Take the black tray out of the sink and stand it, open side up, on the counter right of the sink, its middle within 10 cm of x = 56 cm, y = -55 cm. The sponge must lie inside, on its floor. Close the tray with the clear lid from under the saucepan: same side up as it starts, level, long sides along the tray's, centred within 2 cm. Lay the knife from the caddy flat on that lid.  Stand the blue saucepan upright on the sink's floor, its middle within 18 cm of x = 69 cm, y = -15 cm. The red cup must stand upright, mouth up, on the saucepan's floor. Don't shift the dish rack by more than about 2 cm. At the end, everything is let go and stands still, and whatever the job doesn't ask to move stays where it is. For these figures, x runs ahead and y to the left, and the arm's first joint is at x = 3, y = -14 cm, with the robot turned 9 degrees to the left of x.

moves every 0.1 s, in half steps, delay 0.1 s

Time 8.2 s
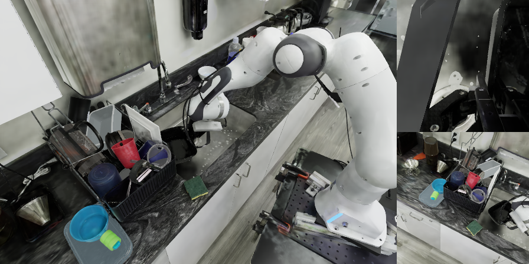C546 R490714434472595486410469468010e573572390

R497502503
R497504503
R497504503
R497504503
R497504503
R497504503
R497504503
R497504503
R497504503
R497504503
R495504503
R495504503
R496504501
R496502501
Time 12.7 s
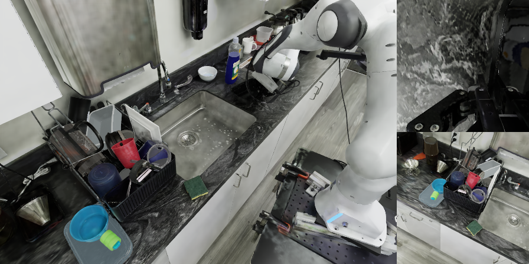C546 R585690494482596520439474575010e603553394

R502504513506504502490
R505502510506502502490
R506502508506502502490
R506502508506504502490
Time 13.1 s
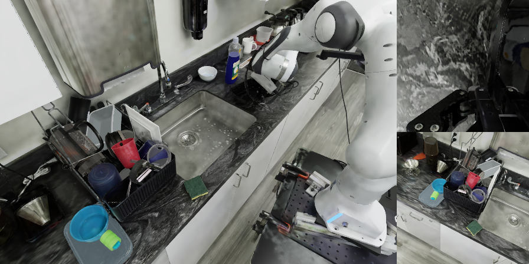C546 R585691495482596520439473575010e603555395

R504502507506504502490
R505502506
hold
hold
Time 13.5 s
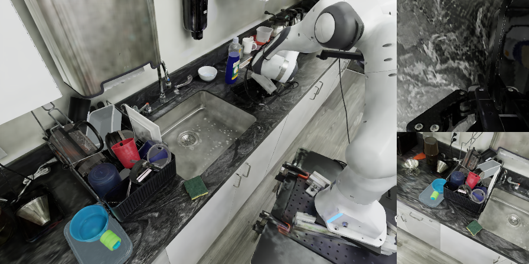C546 R585692496482596523441471575010e603555395

hold
hold
hold
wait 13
R499498498498500499530
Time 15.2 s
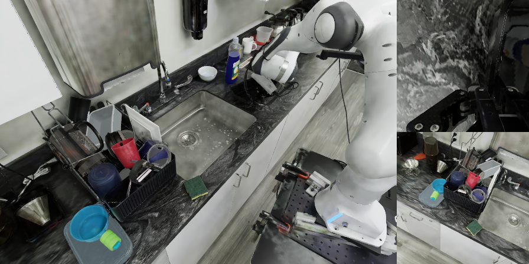C546 R586692497482596523441471575010e603555395

R499498498498500499530
R499498498498500499529
R498498499500500500520
R498496499500500500512
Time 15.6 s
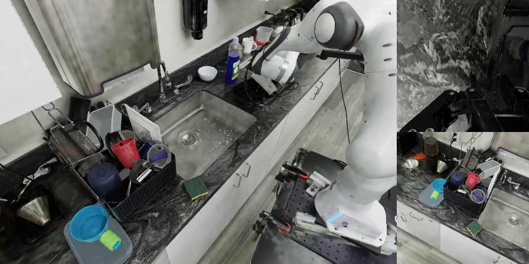C546 R586692496482596523441471575033e603555395

hold
hold
hold
hold
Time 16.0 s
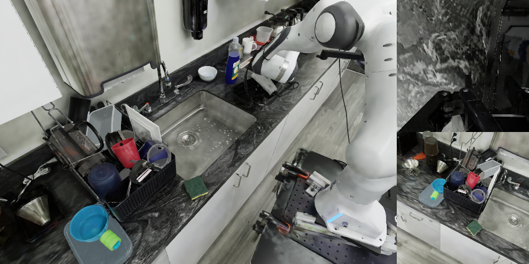C546 R586691496482596523441471575040e603555395

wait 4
R508472494
R512446489
R508420467498496499505
R500406444499494498505
R470422404500486492517
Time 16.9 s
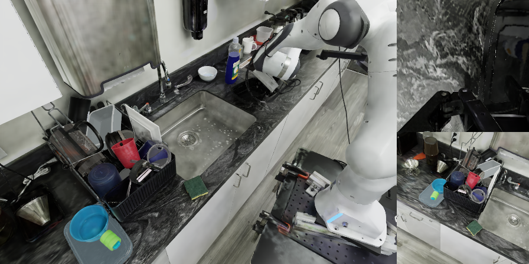C546 R586685495482595524440470574043e604551391

R442446369501480488513
R417478343502474486524
R406496335505470483515
R406506337509464482521
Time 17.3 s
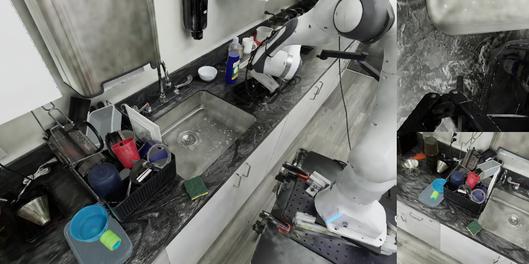C546 R576678478483596521431473567062e603541379

R408508342511460482514
R409508347511456482510
R410504351511452482500
R407502354513448485500
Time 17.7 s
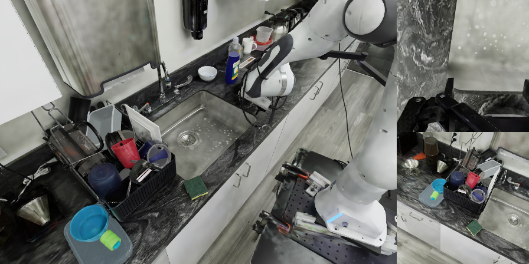C546 R560681453488597520416479550082e598537368

R404502358515446485500
R401500359514444487500
R399500360514444489500
R397498360511446491500
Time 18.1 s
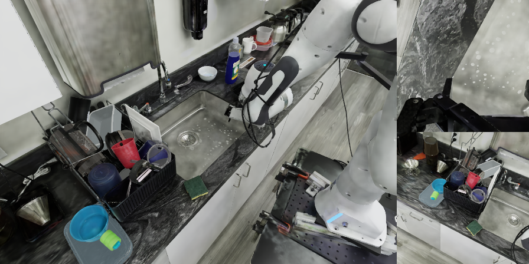C546 R546683430491597522404486523083e594534358

R394496361510448493500
R394494361508450494500
R394492363506452493500
R394488363504456493500
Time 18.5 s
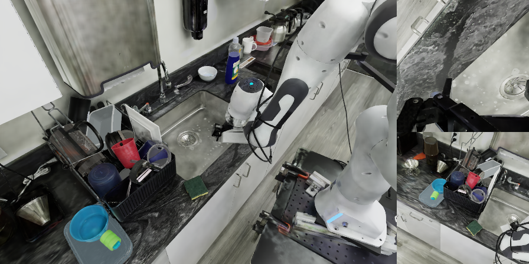C546 R530684406490597522401491495083e590534347

R396486364503458490500
R395482366501462490500
R389478366499464489500
R390478370498466491500
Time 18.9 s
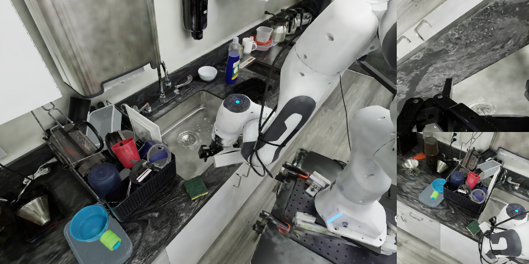C546 R517683382490598519404495474083e588533340

R394478376496470491500
R411482404498478491500
R427488427498484493500
R448494464499490496500
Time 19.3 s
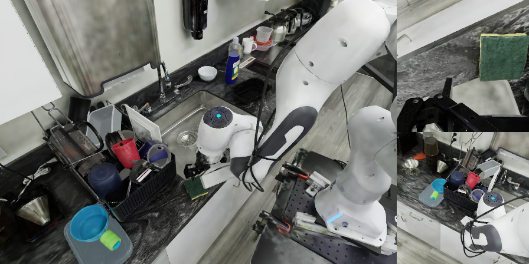C546 R505680362491598516408498460083e588534335

R464502489501494496500
R474506505
R477508508
R477506508
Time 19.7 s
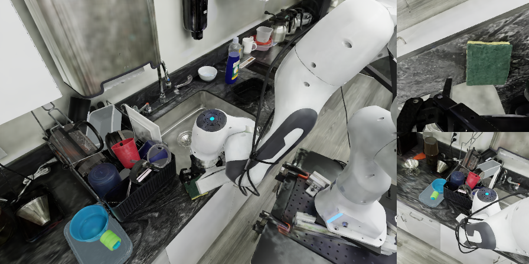C546 R502679359492599515409499458083e587534334

R477506508
R477506506
R484506504
R491504502
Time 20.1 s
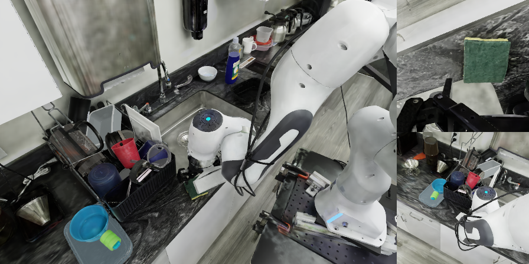C546 R500680359492598516410500457083e586535334

hold
hold
R504496499
R504496499
